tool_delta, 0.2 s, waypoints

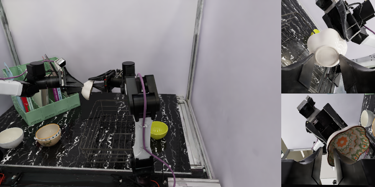R -226 416 869, -96 2 28, 0 100 -9, 26. L -283 440 866, 93 6 35, 27 -77 -58, 54. Camera 732, 0 48 88, 100 0 0

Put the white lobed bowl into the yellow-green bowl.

R501501500500500500494 L500500500500500500459
